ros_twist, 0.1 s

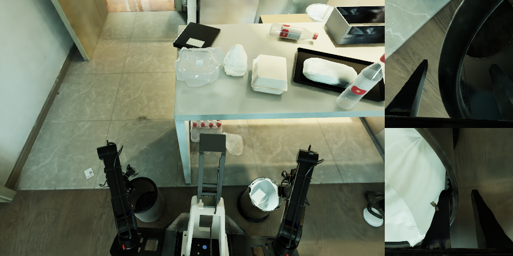R 207 -443 290, 0 1 -100, -10 -99 -1, 17. L 229 436 292, 22 -15 -96, -59 -80 -1, 58. Camera -112 43 1477, 54 4 -84, 5 -100 -1

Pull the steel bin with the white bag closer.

right_twist: {linear: {x: -0.001, y: 0.003, z: -0.028}, angular: {x: 0.00, y: 0.00, z: 0.00}}
right_gripper: {position: 0.016}
left_twist: {linear: {x: 0.000, y: 0.000, z: 0.000}, angular: {x: 0.00, y: 0.00, z: 0.00}}
left_gripper: {position: 0.058}
